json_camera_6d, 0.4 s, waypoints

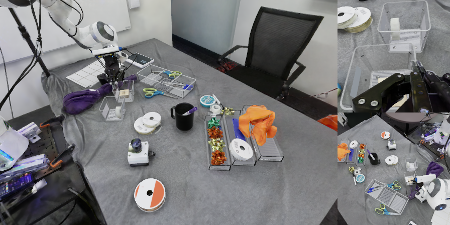R -284 -131 964, 15 96 -22, -98 17 7, 3. Camera 621, -5 -73 -68
{"arm": {"position": [-0.284, -0.131, 0.964], "rotation": [-0.108, -0.208, -0.972, -0.983, 0.171, 0.073], "gripper": 0.003}}

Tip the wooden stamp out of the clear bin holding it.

{"arm": {"position": [-0.293, -0.185, 0.906], "rotation": [-0.100, -0.205, -0.974, -0.983, 0.170, 0.065], "gripper": 0.000}}
